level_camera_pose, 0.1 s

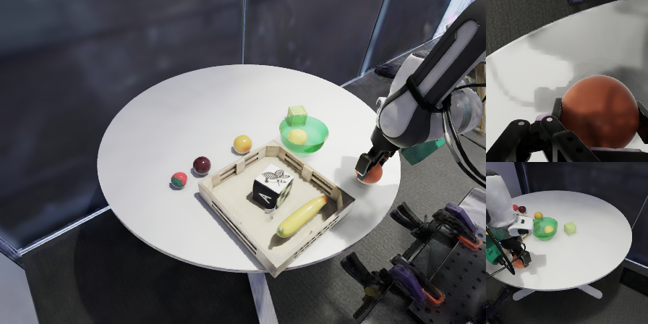R 366 571 524, -1 100 0, -83 0 -56, 69. Camera 612, 1 71 70, 100 -1 0
R592643381499600500417500444069

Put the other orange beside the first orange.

R591618381500600500417500444028
